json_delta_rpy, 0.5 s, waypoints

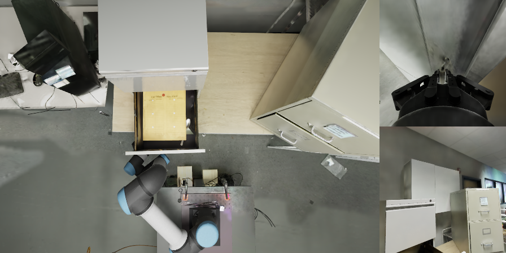R 514 297 -82, 74 -52 -42, 49 -1 87, 16. Camera 473 91 1502, 6 0 -100, -1 -100 0

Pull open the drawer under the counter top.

{"arm": {"position": {"x": -2.4, "y": 0.7, "z": -0.1}, "rotation": {"roll": 0.1, "pitch": 0.0, "yaw": -0.2}, "grip": 0.10}}
